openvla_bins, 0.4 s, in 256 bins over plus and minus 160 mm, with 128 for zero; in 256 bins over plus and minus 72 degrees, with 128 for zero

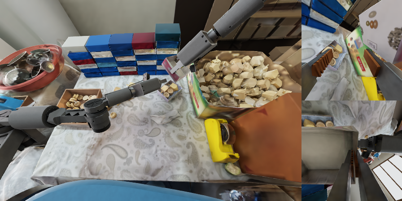R 92 -120 406, -56 42 71, -59 40 -70, 2. L 43 -86 483, 75 -35 57, 59 -7 -81, 53. Base. Head 7 60. Camera 541, -5 -50 -87

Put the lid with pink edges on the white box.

129 142 154 128 128 128 0 123 112 110 120 150 101 201 128 128 128 128 128
